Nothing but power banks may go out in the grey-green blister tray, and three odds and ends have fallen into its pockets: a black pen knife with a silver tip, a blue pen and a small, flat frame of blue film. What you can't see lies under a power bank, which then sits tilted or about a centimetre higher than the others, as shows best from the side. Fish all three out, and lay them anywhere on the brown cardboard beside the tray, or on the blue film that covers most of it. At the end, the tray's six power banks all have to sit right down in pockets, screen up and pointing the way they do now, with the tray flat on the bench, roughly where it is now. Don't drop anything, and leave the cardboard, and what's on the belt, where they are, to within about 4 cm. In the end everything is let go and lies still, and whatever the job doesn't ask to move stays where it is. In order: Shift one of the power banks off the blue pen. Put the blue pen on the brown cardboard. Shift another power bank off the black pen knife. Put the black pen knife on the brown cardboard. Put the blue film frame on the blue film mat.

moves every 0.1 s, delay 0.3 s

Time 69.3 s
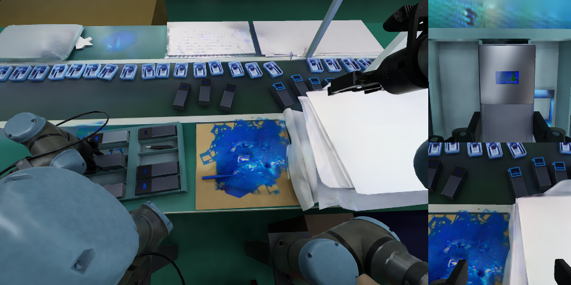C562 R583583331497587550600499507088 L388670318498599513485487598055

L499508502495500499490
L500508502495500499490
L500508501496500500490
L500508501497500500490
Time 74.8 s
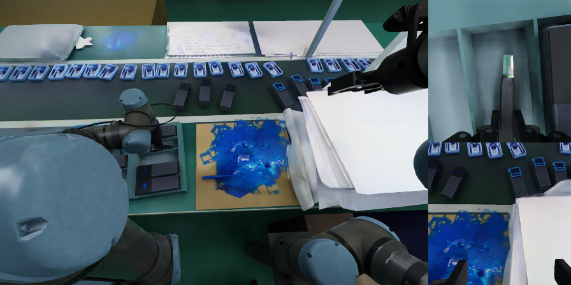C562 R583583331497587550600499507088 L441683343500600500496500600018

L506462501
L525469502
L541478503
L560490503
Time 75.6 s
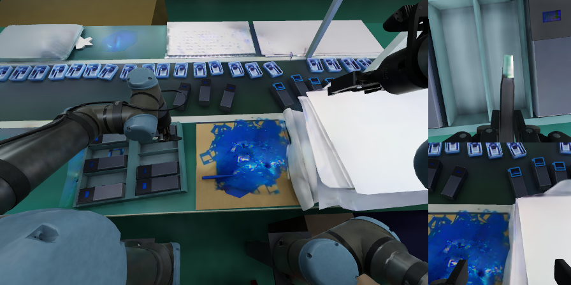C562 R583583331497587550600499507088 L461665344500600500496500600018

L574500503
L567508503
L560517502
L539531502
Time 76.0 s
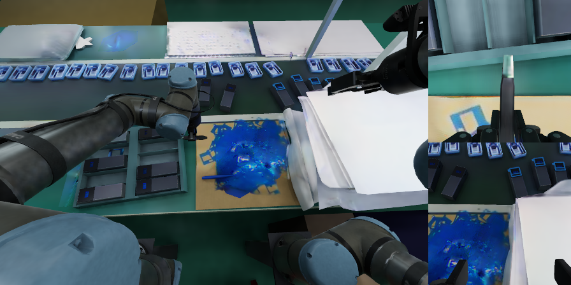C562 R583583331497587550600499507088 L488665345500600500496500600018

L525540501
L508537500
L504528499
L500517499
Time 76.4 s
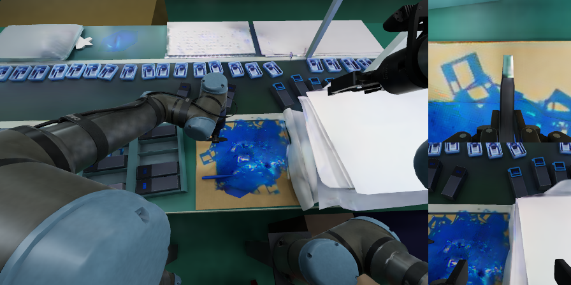C562 R583583331497587550600499507088 L505675346500600500496500600018

L500513499
L500507499
L500504499
hold
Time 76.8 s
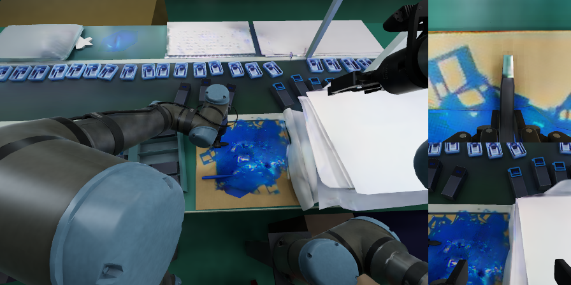C562 R583583331497587550600499507088 L506683346500600500496500600018

hold
hold
L500501500500500500514
L500500500500500500506
L500493500500500500540
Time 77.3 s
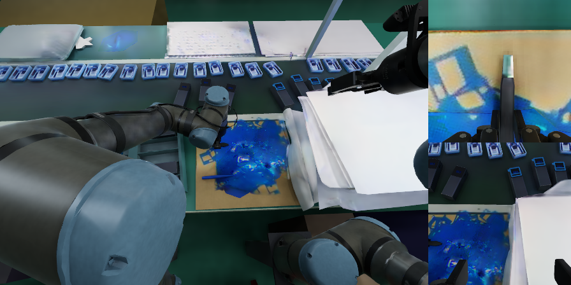C562 R583583331497587550600499507088 L506684346500600500496500600018

L500486500500500500540
L496468500500504500540
L492456500500508500531
L473458499500513500518
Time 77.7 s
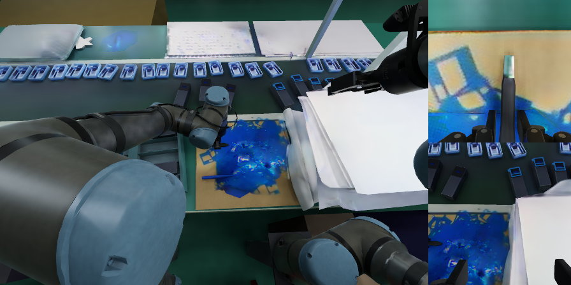C562 R583583331497587550600499507088 L505682346500600500496500600039

L458469498501515500505
L439485496501520500500
L431493495500524500500
L425499494500528500500
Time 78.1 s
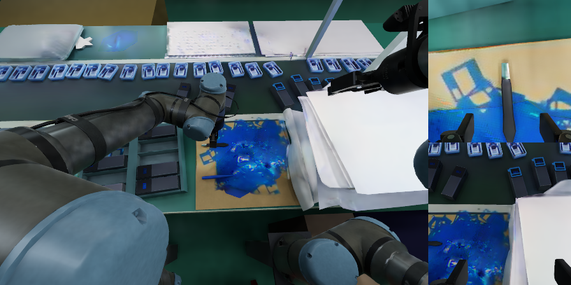C562 R583583331497587550600499507088 L495668345500600500513500599070

L426499494500529500500
L426499494501530500500
L426499494500531500500
L425499494500532500500
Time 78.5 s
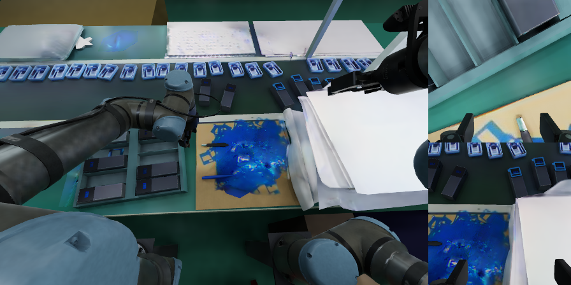C562 R583583331497587550600499507088 L471667343500600500543500590070

L426499494500532500500
L425499493500531500500
L426499493500530500500
L425499493500528500500
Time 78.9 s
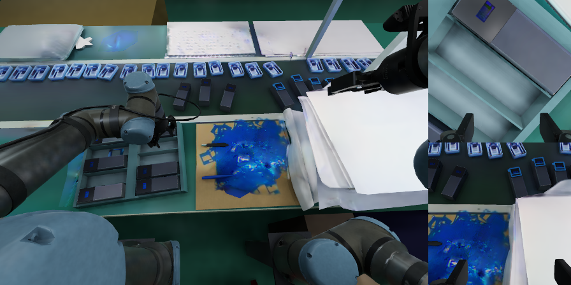C562 R583583331497587550600499507088 L444667341500600500575500566070

L426499493500526500500
L427499494501522500500
L429500494501520500500
L441503496501513500500
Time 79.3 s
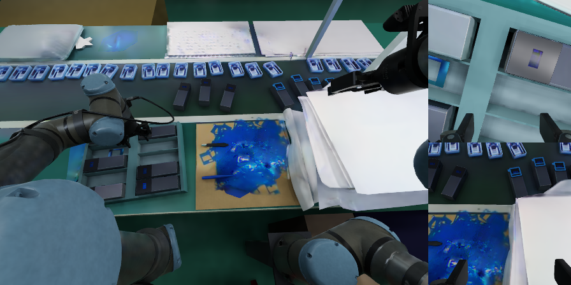C562 R583583331497587550600499507088 L417667338501600499594500534070

L452505497500508501500
L474510498
L488513499
L499510500
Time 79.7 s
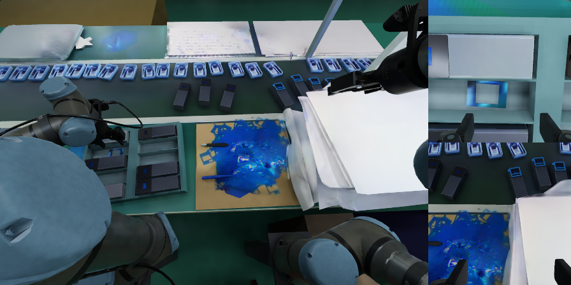C562 R583583331497587550600499507088 L395668336501600500599499516070

L499504500
hold
hold
L498505501500503500500
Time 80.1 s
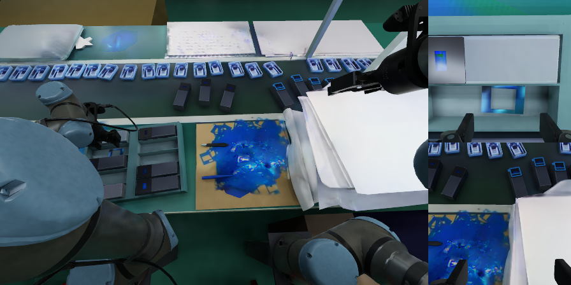C562 R583583331497587550600499507088 L392672336500600500599500515070

L496510501500506500500
L497518501500506500500
L498522500
L500525500
L500524500
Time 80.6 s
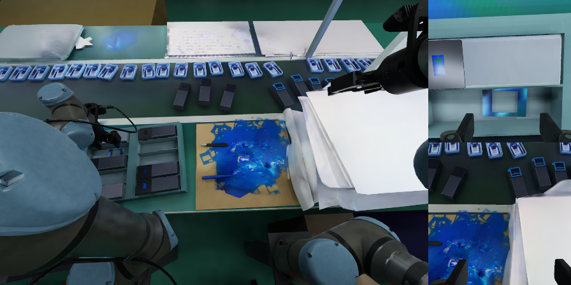C562 R583583331497587550600499507088 L391675336500600500600500510070

L500521499
L500518499
L500513499
L500510500
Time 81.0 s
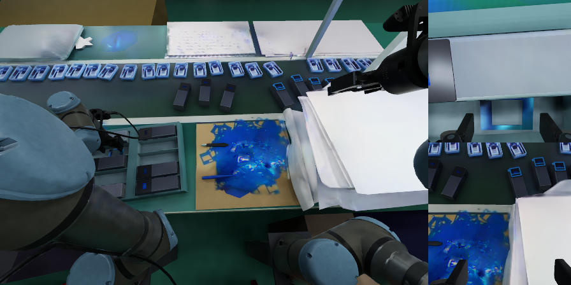C562 R583583331497587550600499507088 L391683336500600500600500509070

L500505500
L500502500
hold
hold
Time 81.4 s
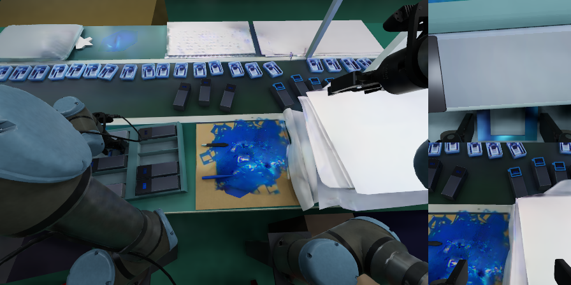C562 R583583331497587550600499507088 L391687336500600500600500509070

hold
L500501500
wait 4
L500500500500500500490
L500500500500500500490
L500500500500500500490
L500499499
hold
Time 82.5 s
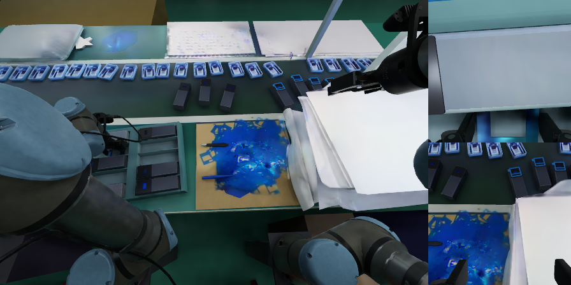C562 R583583331497587550600499507088 L391687336500600500600500509063

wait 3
L500492500
L500485500
L499473501
L499467502
L505461501
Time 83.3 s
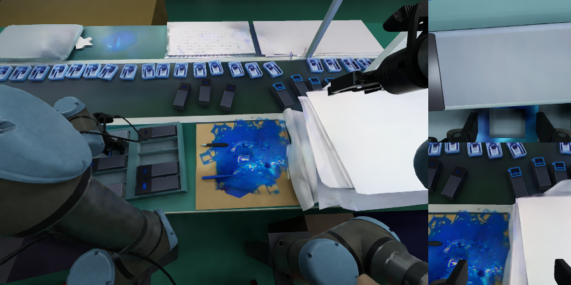C562 R583583331497587550600499507088 L391685336500600500600500509063

L511460500
L535471499
L553482498
L572494496
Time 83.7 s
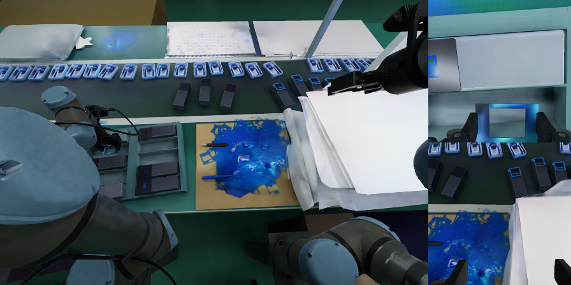C562 R583583331497587550600499507088 L393672336500600499600500509063

L576497496
L580500496
L580500495
L580500494
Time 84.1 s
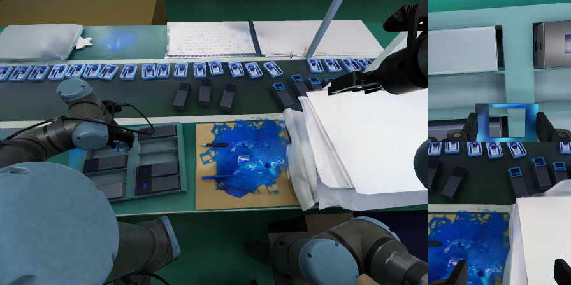C562 R583583331497587550600499507088 L416668335500600500600500509063

L580500495
L580500495
L579500496
L579500496
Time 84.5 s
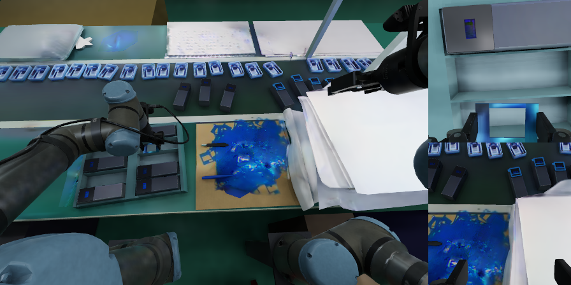C562 R583583331497587550600499507088 L449668332500600500600500509063

L579500496
L577504496
L574509496
L555525498
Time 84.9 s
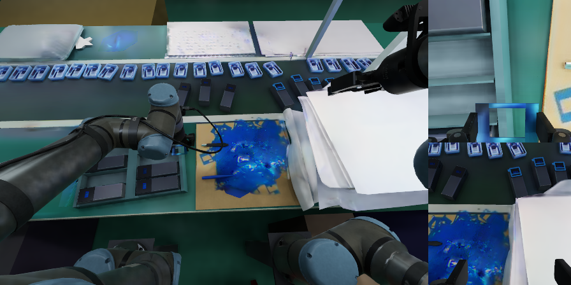C562 R583583331497587550600499507088 L475668331500600500600500509063

L537538499
L515540499
L507533499
L501522499
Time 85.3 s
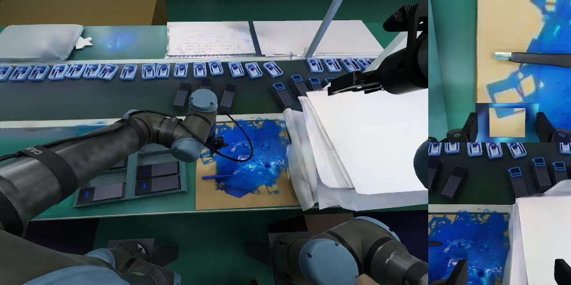C562 R583583331497587550600499507088 L496676330500600500600500509063

L501516500
L501508499
L501504500
hold
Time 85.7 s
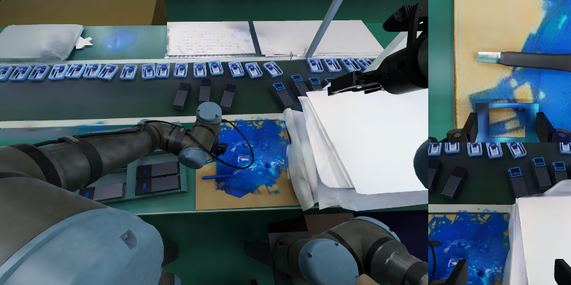C562 R583583331497587550600499507088 L497685330500600500600500509063

hold
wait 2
L500500500500500500514
L500500500500500500511
L500494500500500500511
